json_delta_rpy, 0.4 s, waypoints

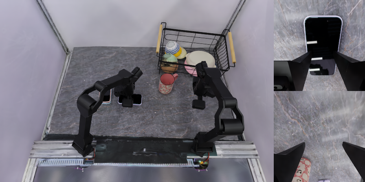R 262 -305 107, 1 -1 -100, -98 18 -1, 86. L 309 72 27, 1 -1 -100, 100 -8 1, 48. Camera -165 3 949, 49 2 -87, 1 -100 -2

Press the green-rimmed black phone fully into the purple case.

{"right": {"position": {"x": 0.0, "y": -0.3, "z": 0.2}, "rotation": {"roll": 0.1, "pitch": 0.0, "yaw": 0.2}}, "left": {"rotation": {"roll": -0.2, "pitch": -0.1, "yaw": 0.1}, "grip": 0.57}}
